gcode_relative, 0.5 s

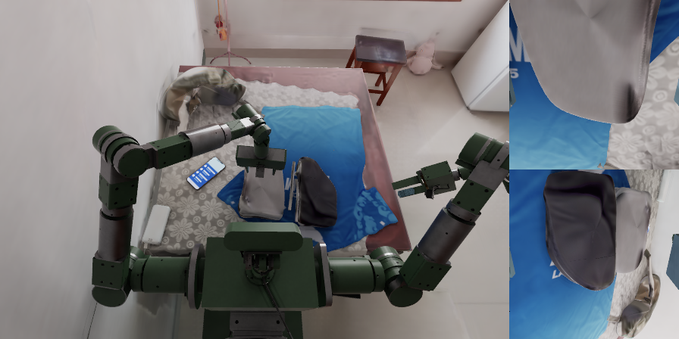R 275 -476 235, -3 79 -61, -4 61 79, 82. L 364 -14 202, 16 -4 -99, 10 99 -2, 86. Camera -115 30 1073, 48 -2 -88, 0 -100 2

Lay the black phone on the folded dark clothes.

T1 G91 G1 X0.0 Y0.0 Z0.0 A0.0 B0.0 C0.0 S82.3
T2 G91 G1 X-7.3 Y41.1 Z-36.2 A3.0 B6.1 C-9.3 S86.0
